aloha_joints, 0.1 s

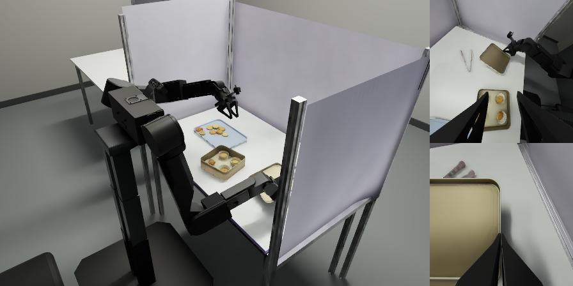R joints -8 19 -9 -91 -20 -2 60, 467 -382 69, 67 -9 -74, -18 -98 -4, 2. L joints 64 -26 -59 89 87 -16 -64, 468 -24 314, 3 -78 -63, -93 -25 26, 49. Camera -396 -1059 1075, 49 67 -56, 81 -59 0
[1.113, -0.450, -1.030, 1.546, 1.520, -0.279, -1.113, 0.49, -0.136, 0.334, -0.164, -1.591, -0.348, -0.036, 1.043, 0.02]

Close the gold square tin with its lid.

[1.113, -0.450, -1.030, 1.546, 1.520, -0.279, -1.113, 0.50, -0.079, 0.302, -0.176, -1.678, -0.368, 0.004, 0.894, 0.00]
